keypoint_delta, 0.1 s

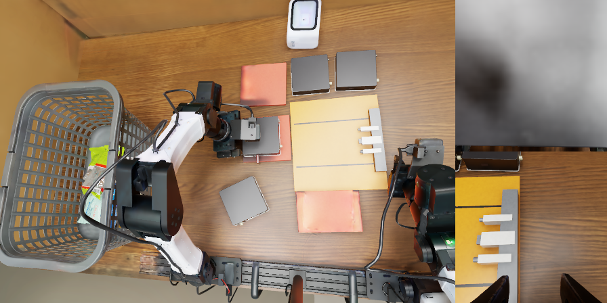R 230 745 127, 4 68 73, 100 -1 -5, 37. L -175 843 226, 28 96 1, 0 1 -100, 80. Camera 858, -24 95 22, 97 24 0

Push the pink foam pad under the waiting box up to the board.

R500510491496506493487508497 L504501499506497493506499502
